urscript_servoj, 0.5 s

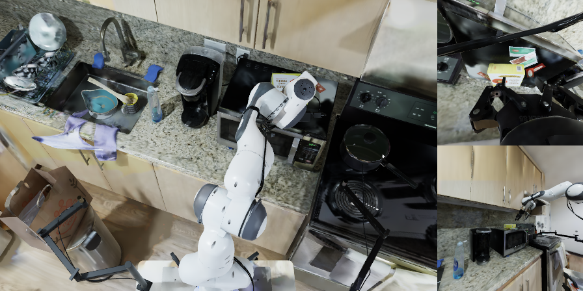R joints -5 3 -24 -98 21 130 -37, 645 -283 407, 57 -1 -82, 0 100 -1, 79. Camera -326 -6 1617, 53 0 -85, -1 -100 0
servoj([-0.0796, 0.0455, -0.4180, -1.7029, 0.3751, 2.2679, -0.6477])
rq_move(26)

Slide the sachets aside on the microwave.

servoj([-0.0375, 0.0417, -0.3727, -1.8133, 0.2841, 2.4299, -0.4430])
rq_move(148)
